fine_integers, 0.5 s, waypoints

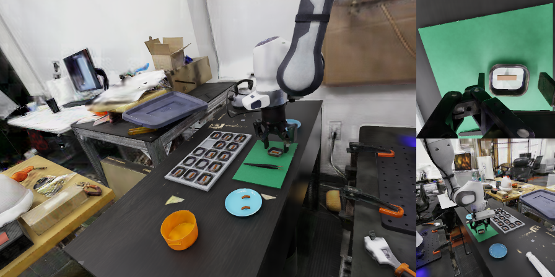R 423 -88 25, 0 0 -100, -99 17 0, 66. Camera 225 530 450, 54 -70 -47, -84 -50 -22
42287,-8809,2476,20233,-23994,-47,6587

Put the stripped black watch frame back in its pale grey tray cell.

42631,-8606,2276,19856,-24306,-96,2632
